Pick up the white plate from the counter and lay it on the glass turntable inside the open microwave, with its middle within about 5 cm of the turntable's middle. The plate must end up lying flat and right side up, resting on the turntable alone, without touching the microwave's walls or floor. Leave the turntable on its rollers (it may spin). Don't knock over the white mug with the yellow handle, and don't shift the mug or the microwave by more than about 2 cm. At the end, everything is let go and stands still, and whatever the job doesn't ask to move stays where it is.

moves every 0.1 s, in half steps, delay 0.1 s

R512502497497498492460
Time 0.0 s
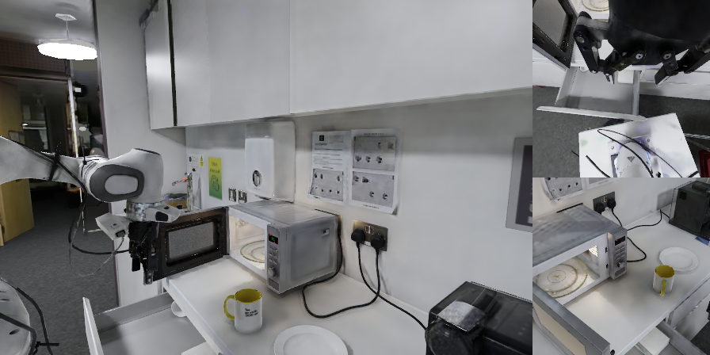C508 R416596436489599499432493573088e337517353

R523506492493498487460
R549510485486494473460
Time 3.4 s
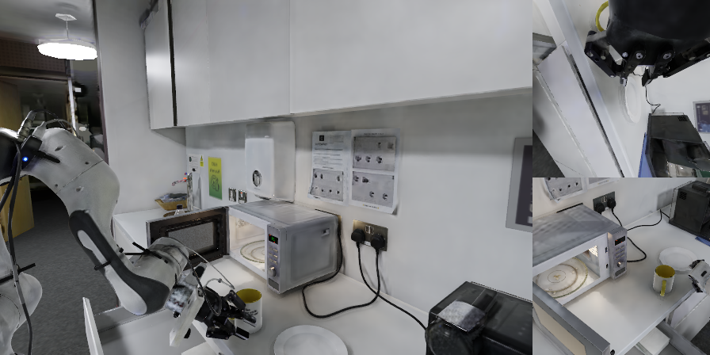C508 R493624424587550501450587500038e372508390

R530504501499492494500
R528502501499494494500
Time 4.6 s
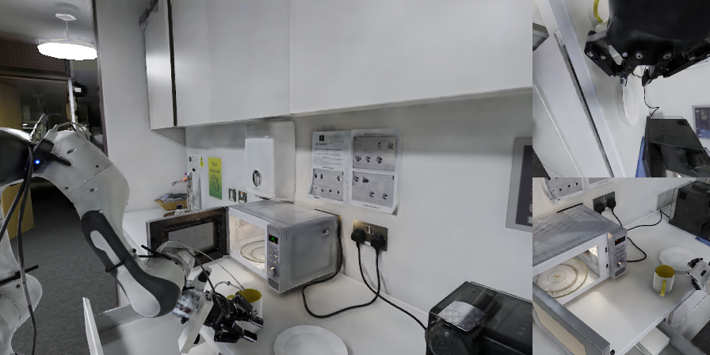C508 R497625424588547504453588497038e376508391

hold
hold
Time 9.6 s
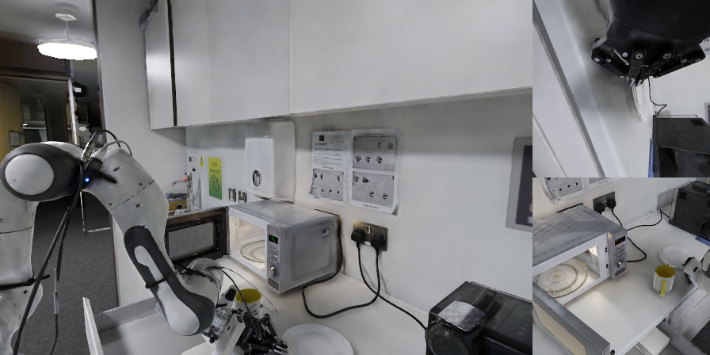C508 R514636422588548505453588497006e396515394

R492468499499500488494
R484438497500500480494
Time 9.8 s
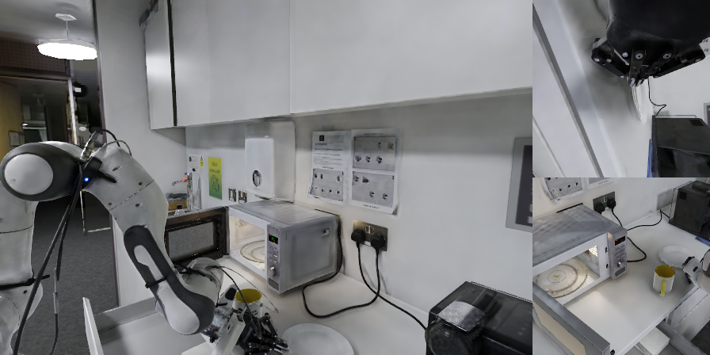C508 R515635423589546505454589497005e396514394

R476414496502500474495
R465386493501498472500
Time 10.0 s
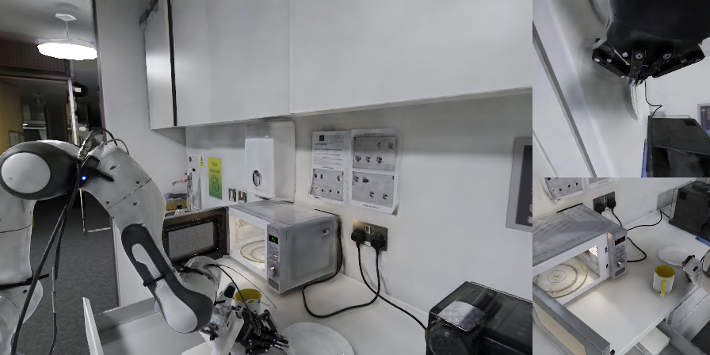C508 R514632423590543505458591497004e393513394

R461358493503498470500
R448344507504494474496
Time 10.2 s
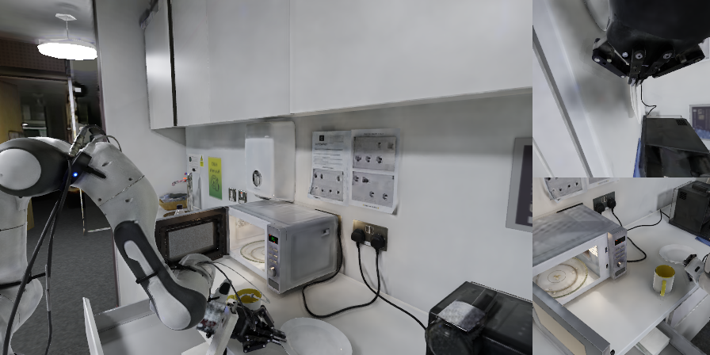C508 R512625422592538505462593497004e388511393

R433338518504490478496
R419372540503486484496
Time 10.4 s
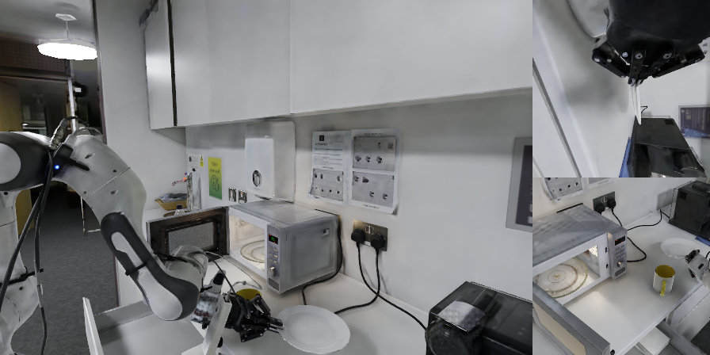C508 R509613424594532507468595497004e377508391

R412410552501486488496
R409442561501486492496
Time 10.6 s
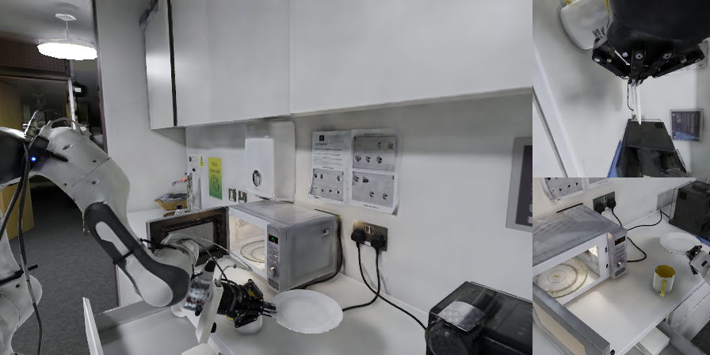C508 R503607428595530511470595496004e369507389

R434466542501490494496
R438476544502492496496
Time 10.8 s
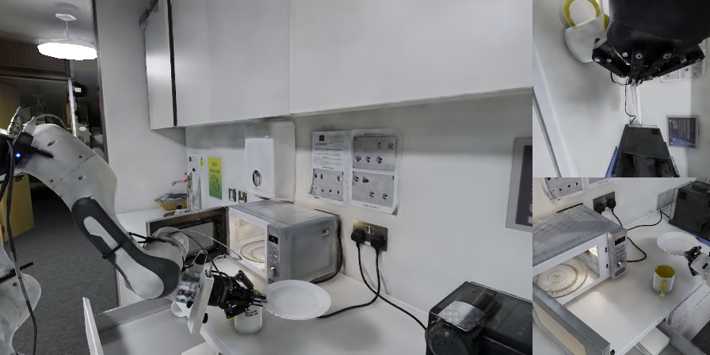C508 R498606432594530514471595495004e366507389

R440478548502492496496
R433478558502490496496
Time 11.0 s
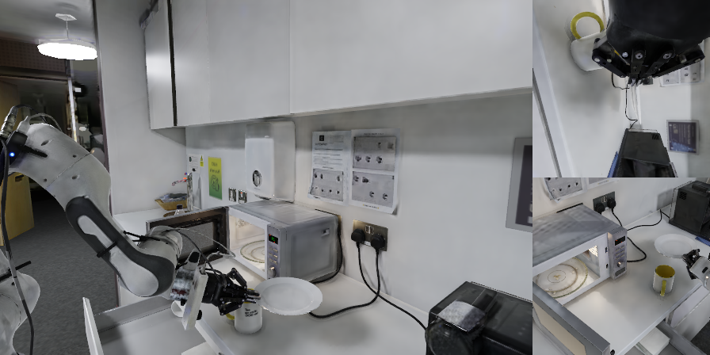C508 R495607435594530515470595494004e363507389

R446476547504492496496
R442474549503492494496
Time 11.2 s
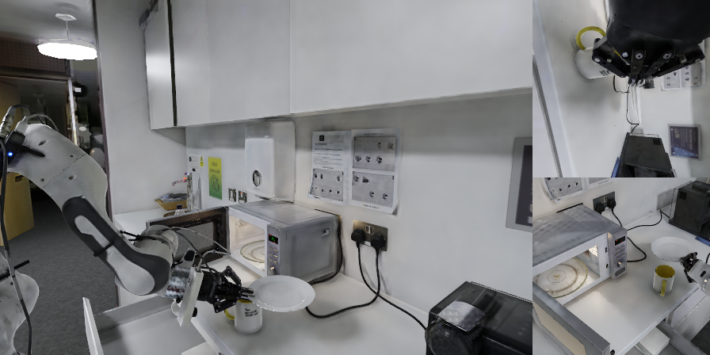C508 R490607440593531519470595493004e361507388

R440474550503492494496
R433474560503490494496
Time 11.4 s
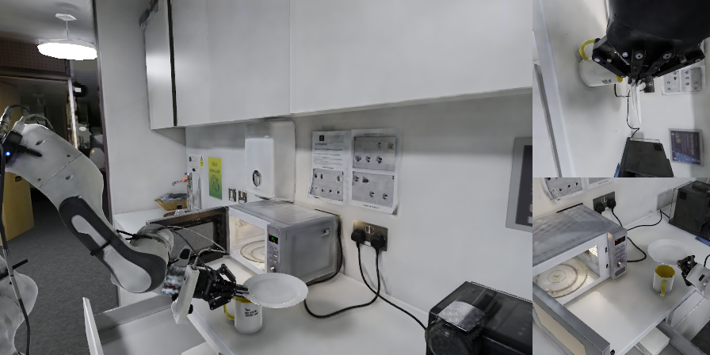C508 R486607443593531520470595493004e359507388

R448474547503492494496
R446472549503492494496
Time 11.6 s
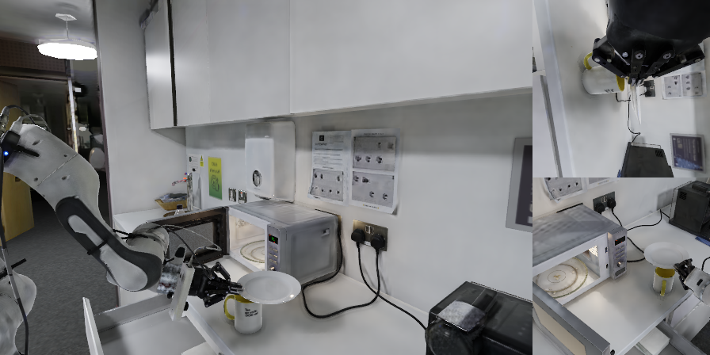C508 R481608448592531523470595492004e357507388

R444472549503492494496
R435474560503490494496
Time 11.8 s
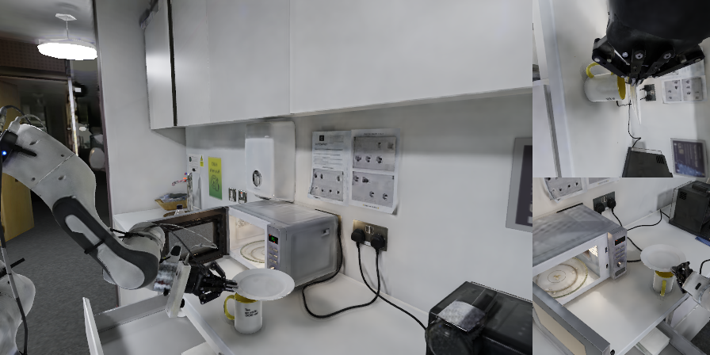C508 R477608452591531526470595491004e354507387

R448474547503492492496
R448474551503490492496
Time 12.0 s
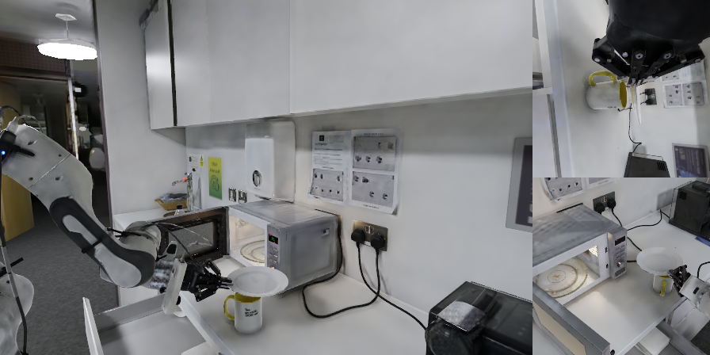C508 R473608456591532528470595490004e353507387

R449476555503490492496
R442478564505488491496
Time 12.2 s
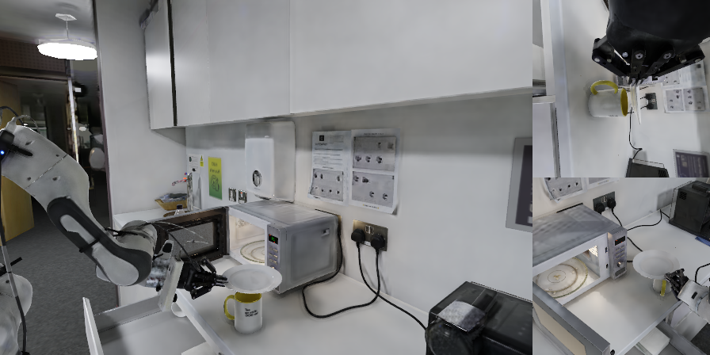C508 R470608460590532530470595489004e352507387

R456476550505492491496
R455478554505490491496
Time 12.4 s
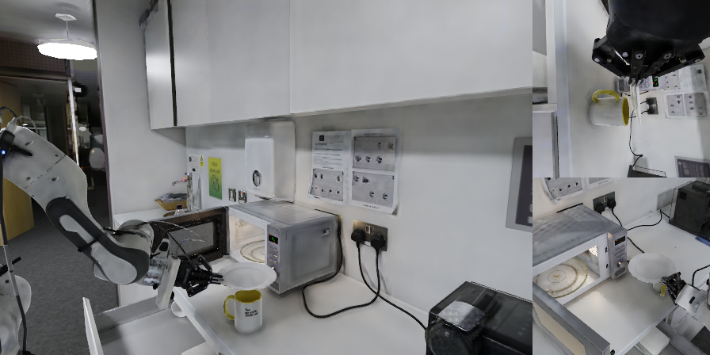C508 R465608465589531534471595488004e351508387

R453478559505488493496
R446480569505486493496
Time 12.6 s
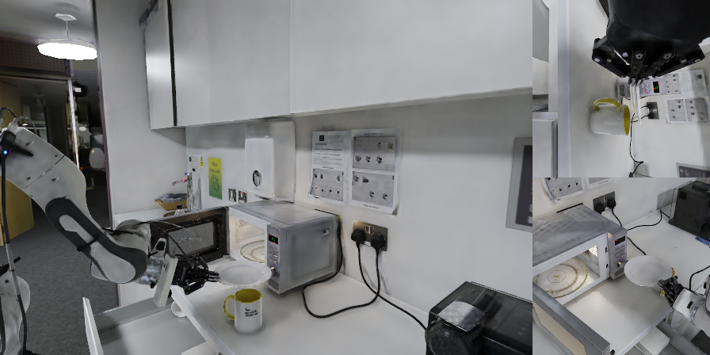C508 R461609470587531537471595487004e351508387

R459478554505490493496
R461482560505490493496
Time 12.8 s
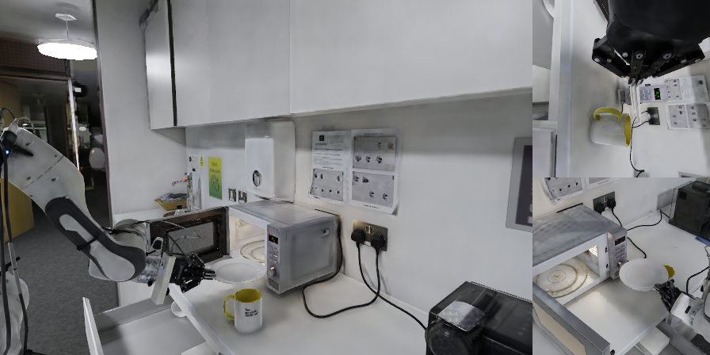C508 R457609473586531540472595486004e351508387

R462486566505488493496
R457490580503486494496
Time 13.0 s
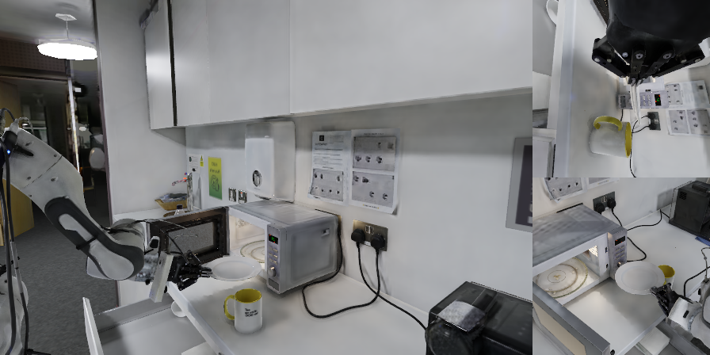C508 R454609477585531542473595486004e351508387

R470490567503490494496
R477494576506490495496
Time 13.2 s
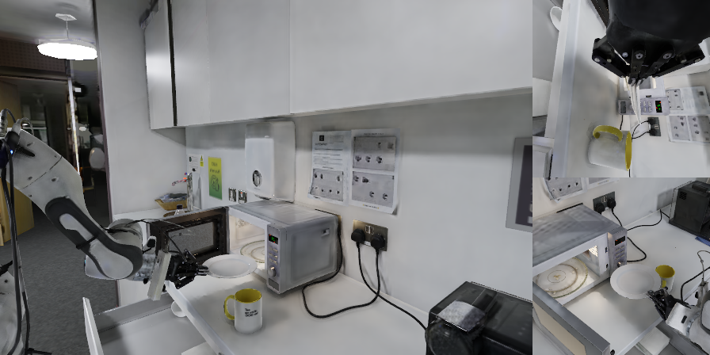C508 R450610481584530545474595484004e351508387

R482498584506488495496
R481502596506486497496
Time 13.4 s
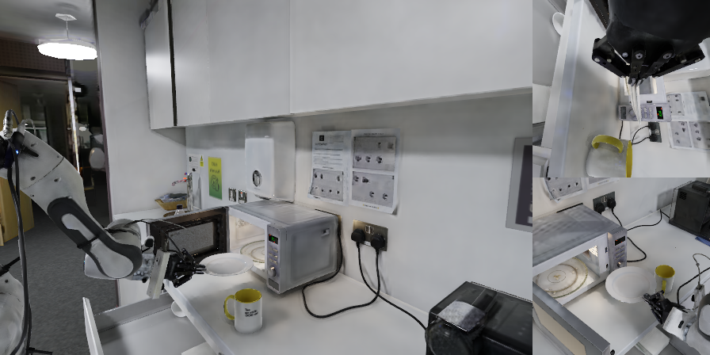C508 R448610485583530548475595484004e353508389

R482506608506484497496
R484508614506484497496
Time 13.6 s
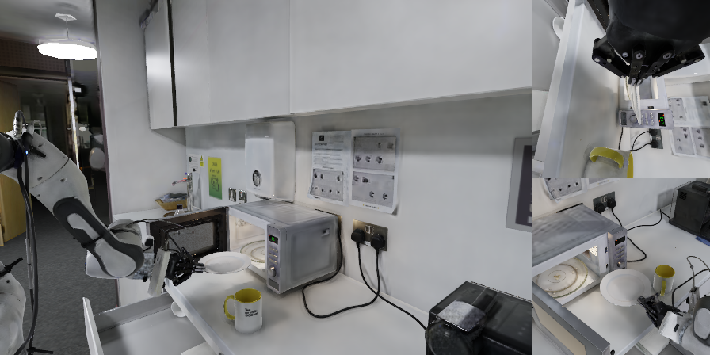C508 R446611491581530550475595483004e356507391

R488510612504484498496
R494506589504486498496
